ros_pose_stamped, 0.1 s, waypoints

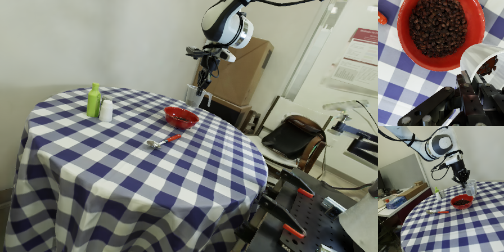R 645 -186 160, 8 -5 -100, 79 -61 9, 4. Camera 200 500 314, 50 -79 -36, -74 -61 30
pose: {position: {x: 0.6450, y: -0.1856, z: 0.1599}, orientation: {x: 0.896, y: 0.442, z: 0.024, w: 0.039}}
gripper: {position: 0.0035}

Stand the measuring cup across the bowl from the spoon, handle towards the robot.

pose: {position: {x: 0.6682, y: -0.2464, z: 0.1314}, orientation: {x: 0.947, y: 0.316, z: 0.016, w: 0.048}}
gripper: {position: 0.0000}
